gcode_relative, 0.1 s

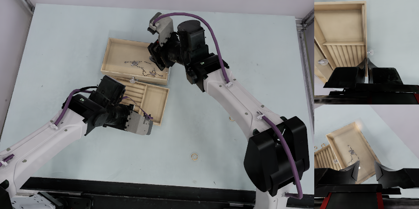R 512 26 123, 52 70 -50, 81 -58 3, 50. L 301 127 51, 11 -38 -92, -97 18 -19, 4. Camera 147 1 753, 28 2 -96, 6 -100 0

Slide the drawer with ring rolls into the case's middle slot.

T1 G91 G1 X0.0 Y0.0 Z0.0 A0.0 B0.0 C0.0 S49.7
T2 G91 G1 X2.6 Y-0.3 Z0.9 A0.0 B0.0 C0.0 S0.0
